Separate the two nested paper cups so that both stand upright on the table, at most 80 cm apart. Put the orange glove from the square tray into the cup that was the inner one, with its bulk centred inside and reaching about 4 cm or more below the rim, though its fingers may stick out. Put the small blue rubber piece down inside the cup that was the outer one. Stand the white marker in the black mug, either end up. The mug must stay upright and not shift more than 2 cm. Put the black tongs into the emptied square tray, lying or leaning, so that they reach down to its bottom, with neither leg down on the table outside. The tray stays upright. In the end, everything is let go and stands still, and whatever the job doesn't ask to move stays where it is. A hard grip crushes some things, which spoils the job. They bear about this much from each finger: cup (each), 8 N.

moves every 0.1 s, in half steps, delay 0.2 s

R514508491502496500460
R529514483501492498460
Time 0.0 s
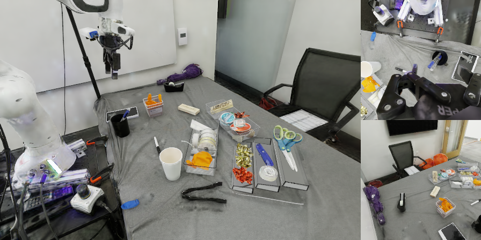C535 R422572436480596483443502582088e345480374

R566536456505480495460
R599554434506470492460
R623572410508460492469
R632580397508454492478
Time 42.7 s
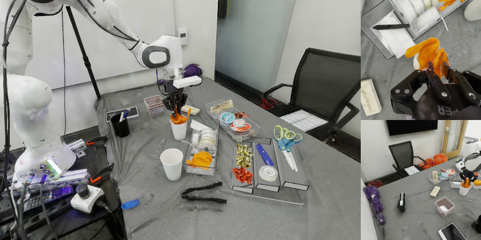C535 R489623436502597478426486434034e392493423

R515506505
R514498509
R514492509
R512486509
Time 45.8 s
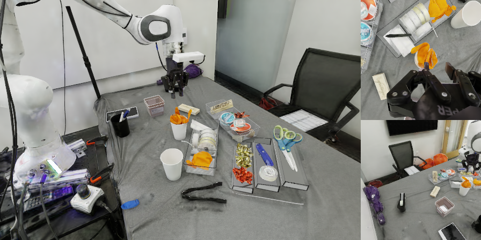C535 R490596428502597475417488446043e386484406

R421566362493586489500
R425568374493588487500
R433570382491588488500
R440570385489588488500
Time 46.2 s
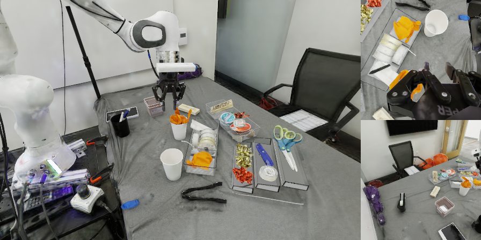C535 R480602407494595469402488483043e385481397

R446572381487588489500e515504494
R450574376485588489500e524508513
R455578369482590492500
R455584369480590494500
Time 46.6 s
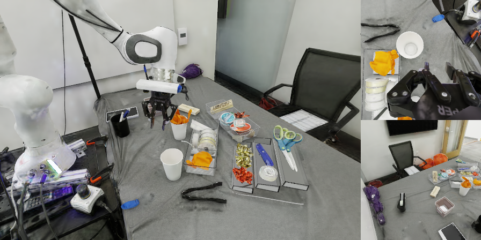C535 R470610388481593468405491530043e386481393

R459592368479590499500
R461598361478588501500
R468600364476580502500e611572587
R474600371476570504500
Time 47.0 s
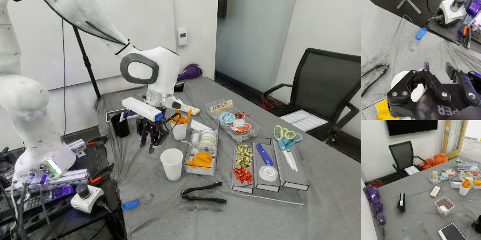C535 R460621369465590475429492570043e393484397

R485590393480556503500
R494582411482544502500
R505564435485530499500
R512552454487522499500
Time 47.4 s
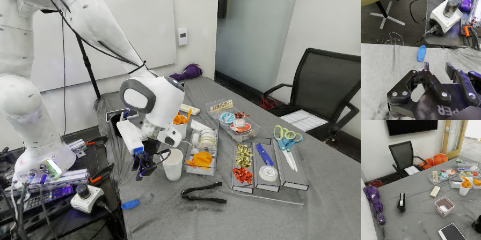C535 R453633351453587483457495590043e406492403

R516536472489512496500
R518524481491508496500
R520516487492504494500
R518514490494504493500
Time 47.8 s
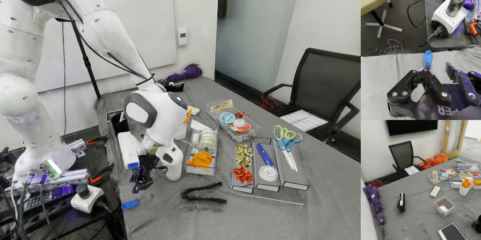C535 R452637348451585483462496592043e412497404

R516512490494504493500
R516512490494504493500
R514512489495502495500
R508508490
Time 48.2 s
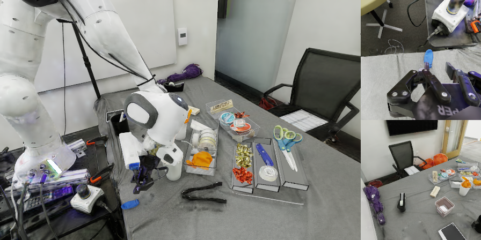C535 R453638348452586483463498593043e413497405

R504504491
R501500496
hold
hold
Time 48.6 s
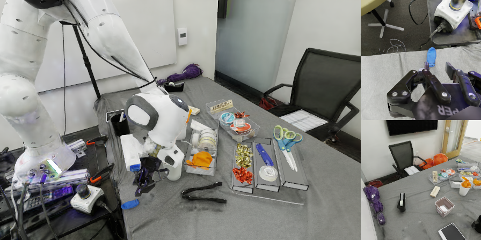C535 R454639346453586482464500593043e414499406

R500496502
R499496502
hold
hold
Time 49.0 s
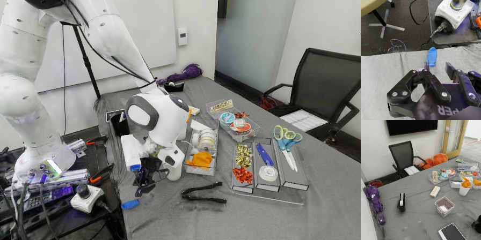C535 R455639346453586481464500593043e414499406

R497500503
R496500501
R496500501
R486514495502506500500
R479528490502510500500
R471548482502514500500
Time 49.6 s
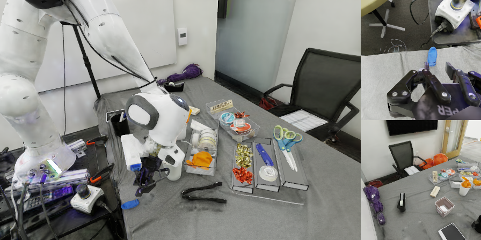C535 R455639346453586482464500593043e414499407

R469564474500516500500
R478572478500512502500
R488574484500506502500
R498562490
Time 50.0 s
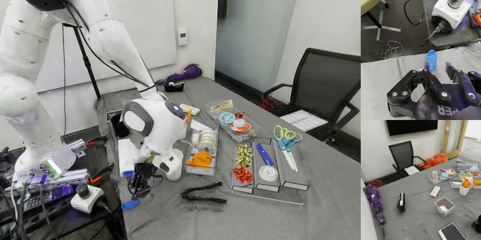C535 R450645344452587486472500596043e417502406

R505548495
R510536498
R512528497
R512524497
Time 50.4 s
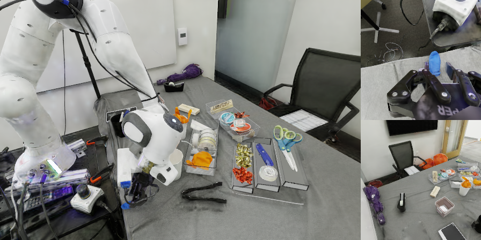C535 R448651344451586486474500596043e421506406

R510522498
R510522498
R510524498
R508528498
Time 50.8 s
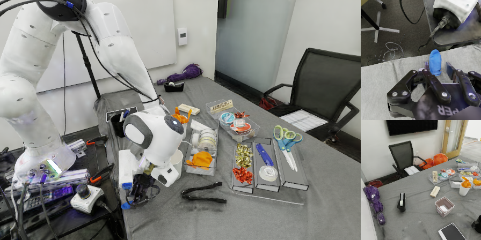C535 R449653344451586486474500596043e422507407

R507530496
R507526496
R507522496
R508518498502498500460
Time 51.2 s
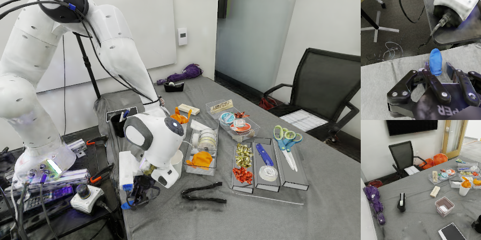C535 R449655344451586486474500596043e423508406

R508516498502498500460
R508516498502500500460
R504512499502500500469e507504486
R504514499502500500475
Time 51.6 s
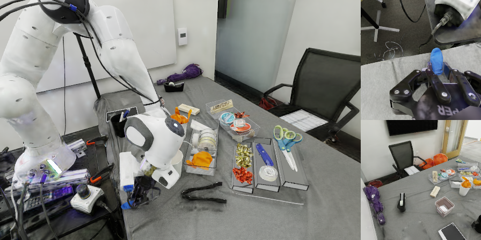C535 R449655343452586486473500596025e423509406

R502514501502500500476
R502514501502498500476
R502514501
R502514501
R502514501
R502514501
R502514501
R502514501
R502514501
R502514501
R502514501
R502514501
R502514501
R502514501
R502514501
R502514501
R502514501
R502514501
R502514501
R502494501
R502476501
R508438506503500495490
R512400509504502491490
R526358531509508477490
